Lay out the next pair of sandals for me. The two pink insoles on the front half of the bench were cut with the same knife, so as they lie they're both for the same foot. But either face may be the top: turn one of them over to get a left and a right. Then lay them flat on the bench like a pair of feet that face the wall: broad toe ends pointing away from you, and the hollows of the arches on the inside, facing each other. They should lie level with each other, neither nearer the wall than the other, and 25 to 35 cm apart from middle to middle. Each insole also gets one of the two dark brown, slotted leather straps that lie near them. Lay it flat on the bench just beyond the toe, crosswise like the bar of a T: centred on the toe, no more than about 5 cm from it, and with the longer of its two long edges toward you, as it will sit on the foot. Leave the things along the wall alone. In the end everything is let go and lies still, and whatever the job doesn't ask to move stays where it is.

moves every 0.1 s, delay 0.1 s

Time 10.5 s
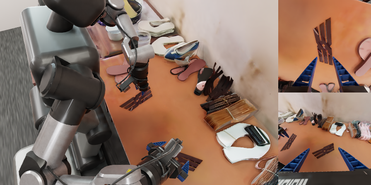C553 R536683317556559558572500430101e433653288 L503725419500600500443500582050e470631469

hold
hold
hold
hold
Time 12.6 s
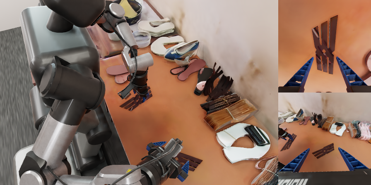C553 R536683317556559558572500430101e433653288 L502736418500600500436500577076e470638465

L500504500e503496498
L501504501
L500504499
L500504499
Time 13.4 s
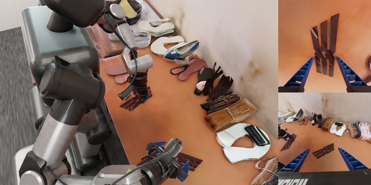C553 R536683317556559558572500430101e433653288 L502739418500600500436500577076e470638464

L500504500500501500493
L499503500500500500494
L500503500
L500503500500500500481
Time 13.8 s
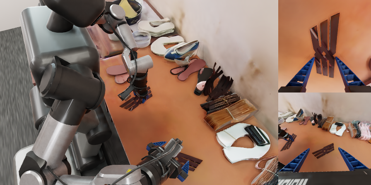C553 R536683317556559558572500430101e433653288 L502740418500600500437500577069e470639464

L500502500500500500481
L499501500500500500484
L499501500500500500484
L499501500500500501484
hold
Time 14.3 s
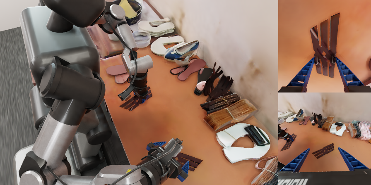C553 R536683317556559558572500430101e433653288 L502740418500600500437500577067e470639464

hold
hold
hold
L500485500e502490505
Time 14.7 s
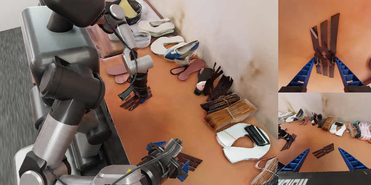C553 R536683317556559558572500430101e433653288 L502740418500600500437500577066e470637465

L501455499e506470512
L503446500e506464514
L504469500e503479508
L501492501
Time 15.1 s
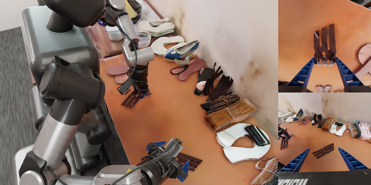C553 R536683317556559558572500430101e433653288 L502725418500600500437500577066e472630467

hold
hold
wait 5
L503500502500497499490e500500501
L511500509500489499490e500499501
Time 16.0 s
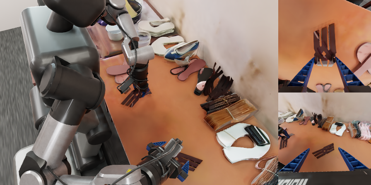C553 R536683317556559558572500430101e433653288 L502724418500600500435499576066e472629468

L522499519501479500490e501499500
L532498528502470500490e501499498
L535497533502464499490e502498498
L535495536501460499490e502498497
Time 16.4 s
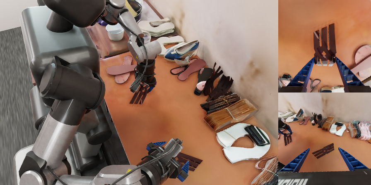C553 R536683317556559558572500430101e433653288 L513724429499600502410498543066e472628468

L534493539500458499490e502498497
L530492538500458499490e502498497
L525492535499461499490e502498497
L520493529499467499490e502499497
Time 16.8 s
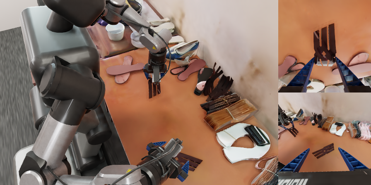C553 R536683317556559558572500430101e433653288 L526721444499600501401500483066e473627467

L514494523499475500490e502499497
L508496512499485500490e501499498
L504499504499494500490e500500500
hold
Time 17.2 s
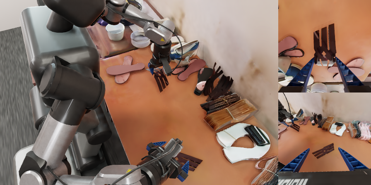C553 R536683317556559558572500430101e433653288 L530719451499600500408499460066e473627467

hold
hold
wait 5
L501510500e500506497
L502532500e501520486
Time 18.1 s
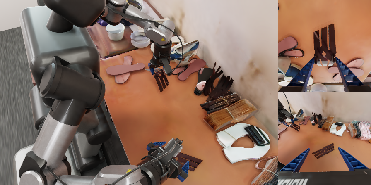C553 R536683317556559558572500430101e433653288 L530720451499600500408499460066e473629464

L500549500e500530477
L496542500e499526481
L496519500e498511493
L500503500
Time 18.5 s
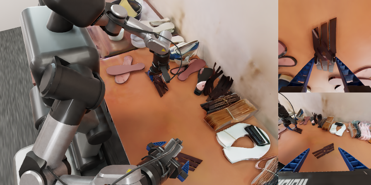C553 R536683317556559558572500430101e433653288 L530735450499600499409499460066e474637458

hold
hold
hold
L501501501
L501503501
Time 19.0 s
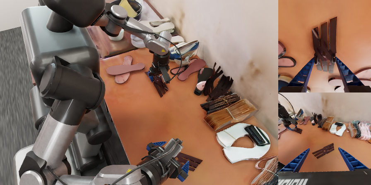C553 R536683317556559558572500430101e433653288 L530735451499600500409499460066e474637457

L500504500
L499505499
L499505500
L499504500
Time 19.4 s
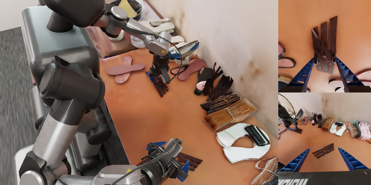C553 R536683317556559558572500430101e433653288 L530736451499600500409499460066e474638456

L499504500
L500504500
L499504500
L499504500
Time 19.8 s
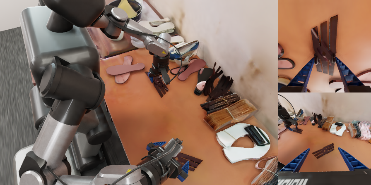C553 R536683317556559558572500430101e433653288 L530738451499600500409499460066e474639455

L499505500
L500505500
L500503500
L500501499500500500518
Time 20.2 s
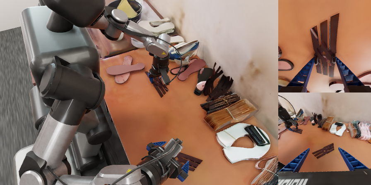C553 R536683317556559558572500430101e433653288 L530739451499600500408499460066e474639454

L500501499500500499518
L500501499500500499513
L499501503
hold
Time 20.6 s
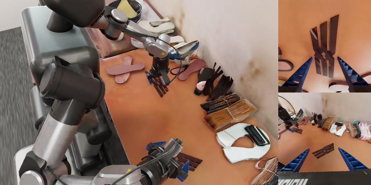C553 R536683317556559558572500430101e433653288 L530739450500600500408500460083e474640454

hold
hold
hold
hold
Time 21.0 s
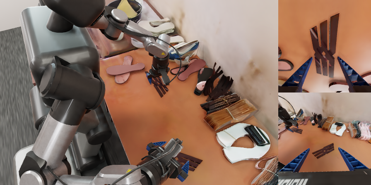C553 R536683317556559558572500430101e433653288 L530739451500600500408500460083e474640455

hold
hold
L501495499e501497501
L502483499e501490509
L504467499e501481518
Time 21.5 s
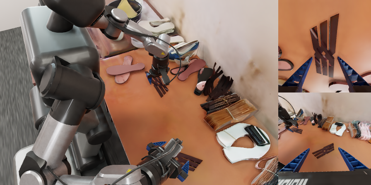C553 R536683317556559558572500430101e433653288 L530737450500600500409500459083e474637457

L504456499e500475523
L502453499e499473523
L500459500e498477519
L499473500e498485512
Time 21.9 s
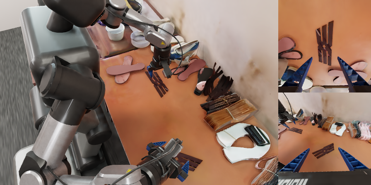C553 R536683317556559558572500430101e433653288 L530720451500600500409500459083e473629465

L500489499e500493504
L500497499
hold
hold
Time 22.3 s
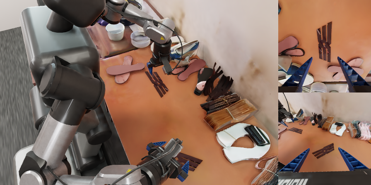C553 R536683317556559558572500430101e433653288 L530717451500600500409500460083e473626468

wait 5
L499501501e500501500
L495503503500497501500e498502503
L491507506500492501500e494504508
L487510510499489501500e490506513
